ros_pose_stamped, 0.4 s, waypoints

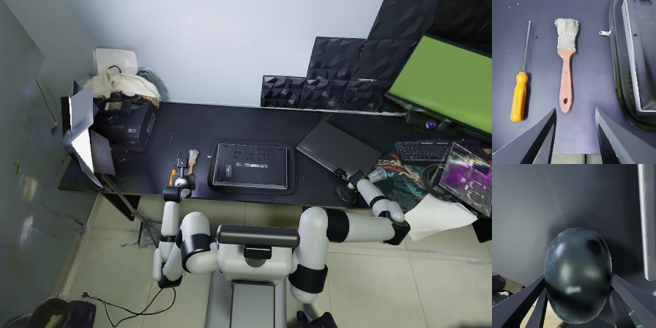R 401 -442 26, 11 -3 -99, 61 -79 9, 59. L 406 314 97, 70 0 -72, 1 -100 0, 40. Camera -170 23 1191, 52 2 -85, 6 -100 1
right_pose: {position: {x: 0.4010, y: -0.4423, z: 0.0264}, orientation: {x: 0.944, y: 0.324, z: 0.049, w: 0.031}}
right_gripper: {position: 0.0590}
left_pose: {position: {x: 0.4063, y: 0.3136, z: 0.0969}, orientation: {x: -0.927, y: -0.005, z: -0.376, w: 0.000}}
left_gripper: {position: 0.0400}

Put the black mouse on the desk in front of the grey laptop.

right_pose: {position: {x: 0.4002, y: -0.4432, z: 0.0179}, orientation: {x: 0.945, y: 0.323, z: 0.049, w: 0.033}}
right_gripper: {position: 0.0184}
left_pose: {position: {x: 0.4063, y: 0.3136, z: 0.0968}, orientation: {x: -0.927, y: -0.005, z: -0.375, w: 0.000}}
left_gripper: {position: 0.0405}
